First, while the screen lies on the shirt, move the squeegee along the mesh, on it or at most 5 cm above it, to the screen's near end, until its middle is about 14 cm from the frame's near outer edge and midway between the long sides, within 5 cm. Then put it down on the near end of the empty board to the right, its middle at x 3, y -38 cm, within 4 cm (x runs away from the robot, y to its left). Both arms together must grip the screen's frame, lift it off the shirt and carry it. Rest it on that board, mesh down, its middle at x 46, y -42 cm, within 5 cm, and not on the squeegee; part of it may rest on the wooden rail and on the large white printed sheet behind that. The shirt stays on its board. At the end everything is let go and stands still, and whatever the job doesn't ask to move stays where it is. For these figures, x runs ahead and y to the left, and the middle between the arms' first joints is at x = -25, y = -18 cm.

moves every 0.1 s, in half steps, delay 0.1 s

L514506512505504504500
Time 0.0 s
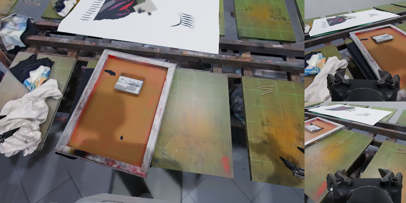C564 R632676280463558572590502544090e599653155 L354672307548554569582501443090e359648183

L530512522509510506500
L555522537514516512494
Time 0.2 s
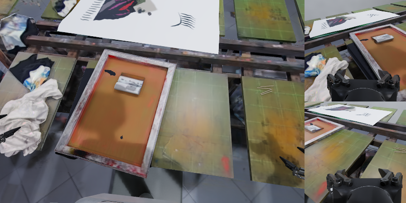C564 R632676280463558572590502544090e599653155 L356673309548553569580504441090e359648184

L567528548519520516494e493498511
L590534560523526519490e487496522
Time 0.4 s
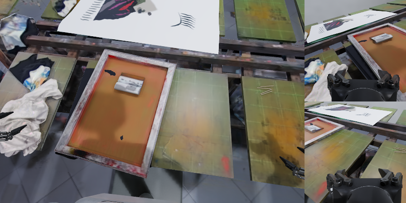C564 R632676280463558572590502544090e599653155 L362676314549551570576514436085e358649185

L599540566525530522493
L605542569528532523491
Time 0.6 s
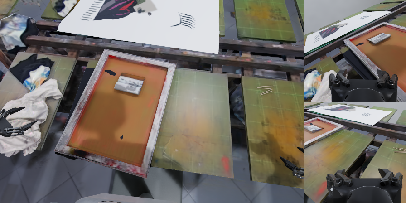C564 R632676280463558572590502544090e599653155 L371680321552549570568526431080e357648188

L606542571528532523494
L605544569527530521490
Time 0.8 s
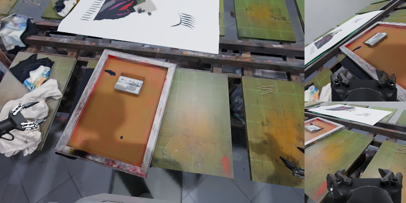C564 R632676280463558572590502544090e599653155 L380684329556546569557539428075e355648193

L605542569527530521493
L604544568526532524490
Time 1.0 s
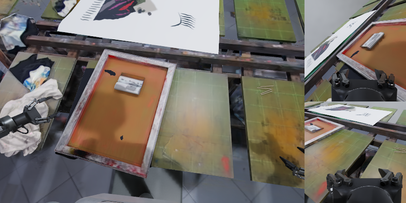C564 R632676280463558572590502544090e599653155 L390688337559543568546551428069e351645201

L604544568526532524493
L600546568528530523490
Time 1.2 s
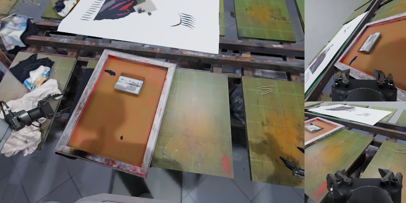C564 R632676280463558572590502544090e599653155 L401691345563541566533562429064e348640211

L598550565526530524493
L595550564525530525491
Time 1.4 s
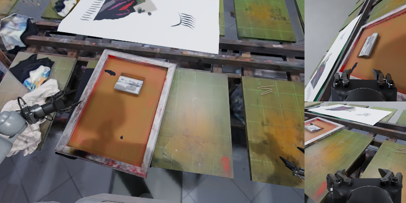C564 R632676280463558572590502544090e599653155 L411695353566539564520572434058e347632226

L593550565525530525494
L580550554521526523492
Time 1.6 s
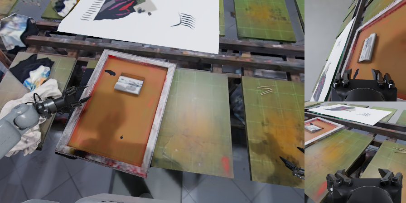C564 R632676280463558572590502544090e599653155 L421699361570539561507580441054e348622242

L569548547519522519494
L551536537514516515494
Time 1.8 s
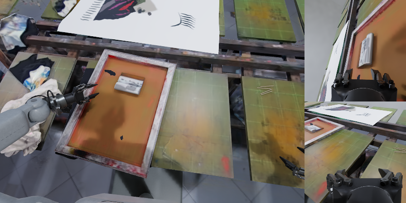C564 R632676280463558572590502544090e599653155 L428703366572539557497584446049e353617256

L539524530512512512500
L519510519506506506500
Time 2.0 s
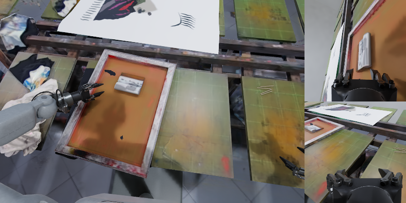C564 R632676280463558572590502544090e599653155 L432705369573540556491586450047e356615263

L504504507
hold
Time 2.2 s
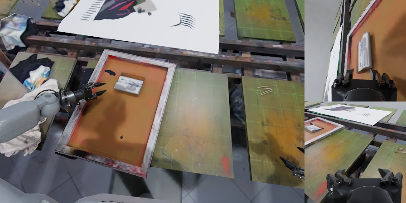C564 R632676280463558572590502544090e599653155 L433706370573540555490586451047e357615265

hold
hold
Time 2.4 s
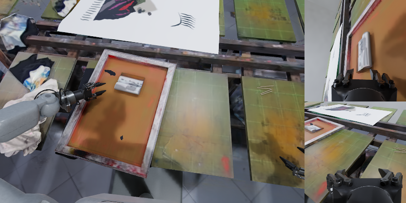C564 R632676280463558572590502544090e599653155 L433706370573540555490586450047e357615265

L519506500
L536512501
L562522498
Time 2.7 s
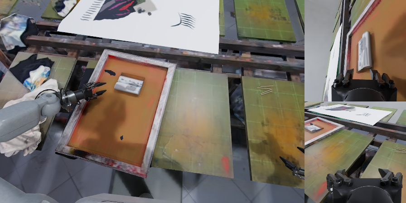C564 R632676280463558572590502544090e599653155 L436707370572541556490586451047e358615267

L573526497
L582530497
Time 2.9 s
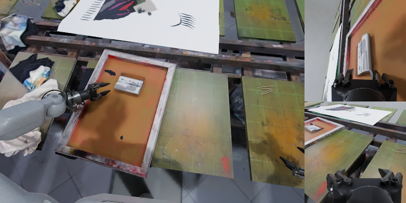C564 R632676280463558572590502544090e599653155 L442710370572541556490586451047e361616271

L582530497
L570528500
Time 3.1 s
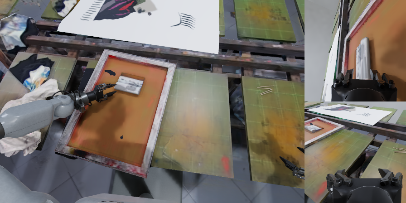C564 R632676280463558572590502544090e599653155 L450713371572540556490586451047e364617276

L557522501
L541520510
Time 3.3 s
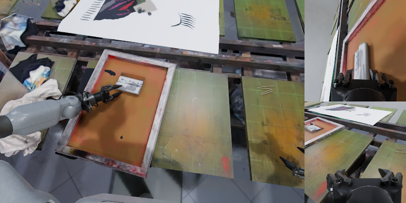C564 R632676280463558572590502544090e599653155 L456715371573541555490586450047e367618280

L535518516
L526516519
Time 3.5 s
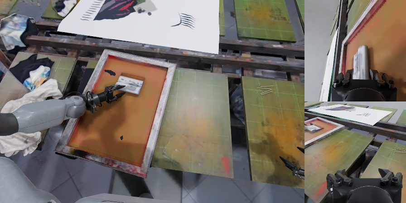C564 R632676280463558572590502544090e599653155 L460717372573541555490586450047e370620283

L522512517
L509506511
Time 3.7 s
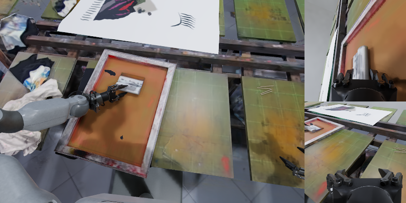C564 R632676280463558572590502544090e599653155 L462718374573540555490586450046e371621285

L502504503
hold
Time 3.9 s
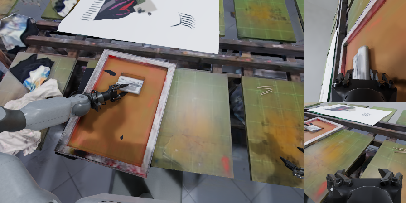C564 R632676280463558572590502544090e599653155 L463718374573540555490586451046e372621286

hold
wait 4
L499502498500498500460
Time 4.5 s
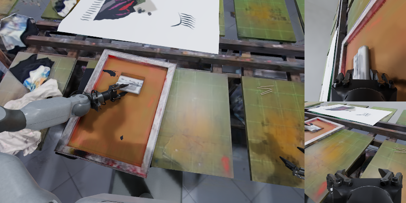C564 R632676280463558572590502544090e599653155 L463718374573540555490586451046e372621286

L499502498500498500460
L503496498502500499466
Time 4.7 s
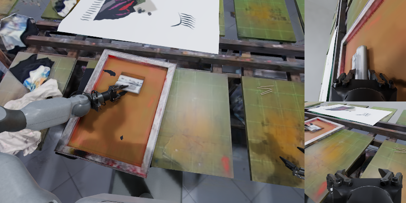C564 R632676280463558572590502544090e599653155 L462719374572541556490586450031e372621286

L504494500502500499470
L503496501501500497470
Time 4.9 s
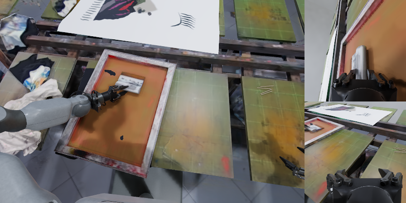C564 R632676280463558572590502544090e599653155 L462719374572541556490586450031e372621286

L501496502500500500470
L499496503
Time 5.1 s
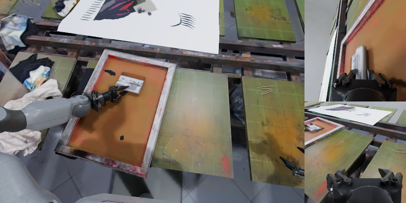C564 R632676280463558572590502544090e599653155 L463719374573540556490586450031e372621286

L499496503
hold
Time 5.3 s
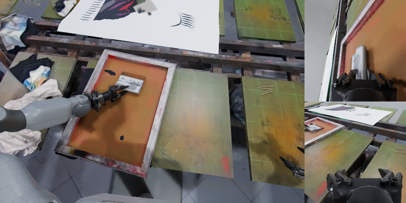C564 R632676280463558572590502544090e599653155 L462719374572541556490586450031e372621286

hold
L500488496
L497478490
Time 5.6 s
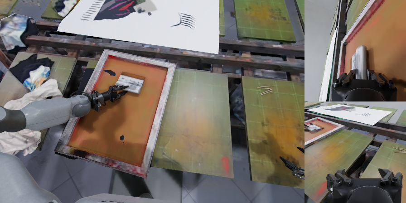C564 R632676280463558572590502544090e599653155 L462718374572541556490586450031e371620285

L491476466497500499490
L486482443494500501490
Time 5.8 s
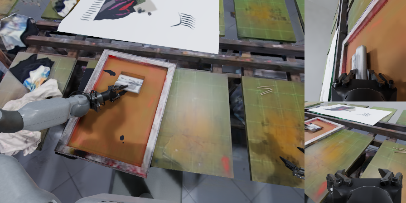C564 R632676280463558572590502544090e599653155 L461715372572540556490586450031e369619282

L480490414489500502490
L481488399489502502490
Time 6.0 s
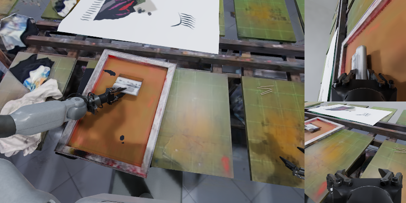C564 R632676280463558572590502544090e599653155 L459714364572543555490584447031e364618276

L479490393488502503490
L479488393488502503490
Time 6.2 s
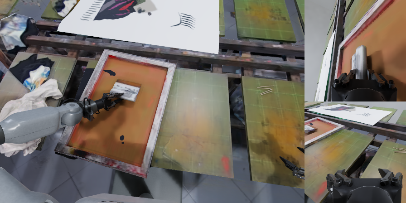C564 R632676280463558572590502544090e599653155 L456713354571546553488582444031e359617268

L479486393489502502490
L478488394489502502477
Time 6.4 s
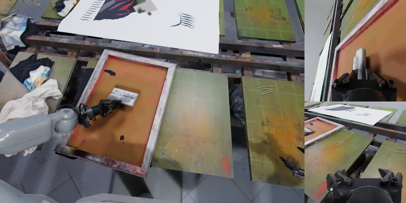C564 R632676280463558572590502544090e599653155 L453711344571549551487580441004e353618257

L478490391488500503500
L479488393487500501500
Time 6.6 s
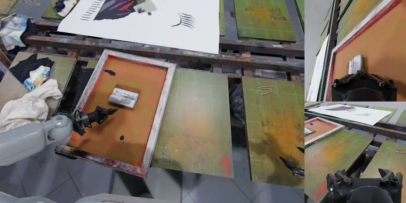C564 R632676280463558572590502544090e599653155 L450710333570552549486577438000e349622244

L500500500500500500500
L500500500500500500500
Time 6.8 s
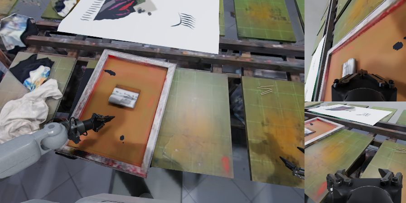C564 R632676280463558572590502544090e599653155 L450709329571551548488576437000e347624238

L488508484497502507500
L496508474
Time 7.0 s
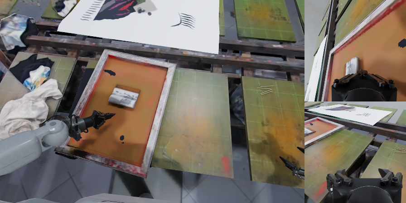C564 R632676280463558572590502544090e599653155 L448710328570554548486575436000e347624238

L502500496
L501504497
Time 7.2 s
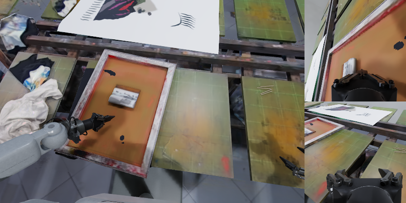C564 R632676280463558572590502544090e599653155 L449710328570553548486576436000e347625236

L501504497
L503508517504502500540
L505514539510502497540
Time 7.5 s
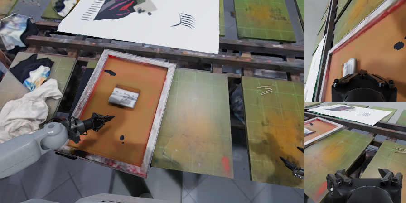C564 R632676280463558572590502544090e599653155 L450709329571552548486577438007e347623240

L503524563514502496538
L503532578517502497519
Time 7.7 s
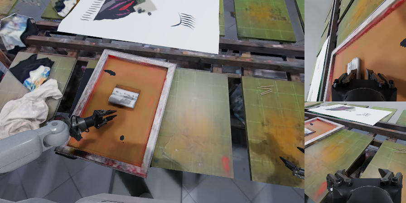C564 R632676280463558572590502544090e599653155 L451710336572547551488581442039e350620248

L505532574517502497507
L506530564517502497500
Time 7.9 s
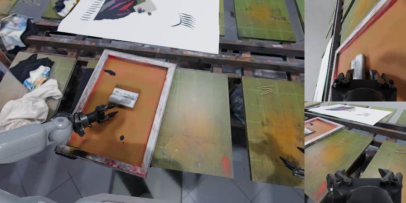C564 R632676280463558572590502544090e599653155 L452713344573542553489585448045e353619258

L513528548508502498500
L518526538
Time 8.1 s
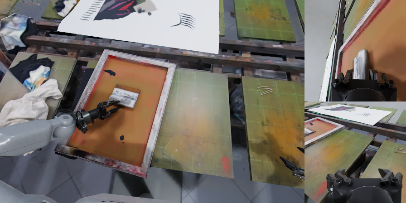C564 R632676280463558572590502544090e599653155 L453716349574540554489586451046e357619265

L519518528
L520516521
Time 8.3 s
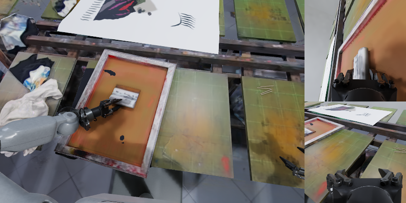C564 R632676280463558572590502544090e599653155 L456717352575540554489586451046e359619270

L509512511
L503506505
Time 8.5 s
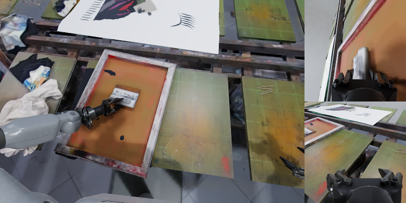C564 R632676280463558572590502544090e599653155 L457718353575540553489587451046e361620272

L497504502
L498504501
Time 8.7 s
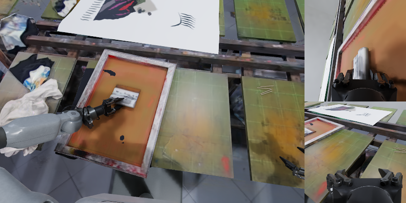C564 R632676280463558572590502544090e599653155 L457718353575539554489587451046e361620272

L497504499
L497504499
L497504499
L497504499
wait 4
L498502501501500502460
L498502501501500502460
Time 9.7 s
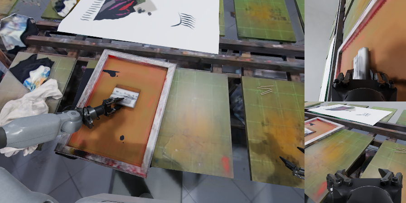C564 R632676280463558572590502544090e599653155 L457719353574540554489586451035e361620272

L503496501500500500466
L504494500499500498470
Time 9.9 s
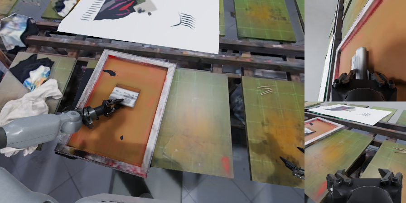C564 R632676280463558572590502544090e599653155 L456719353574541554489586451031e361620272

L504494500500500500470
L504494500502500499470
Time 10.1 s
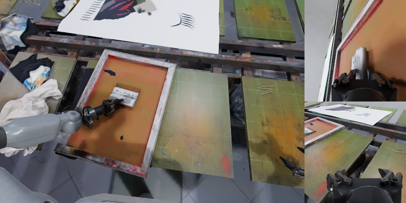C564 R632676280463558572590502544090e599653155 L457719353574541554489586451031e361620272

L503496501
L501496502
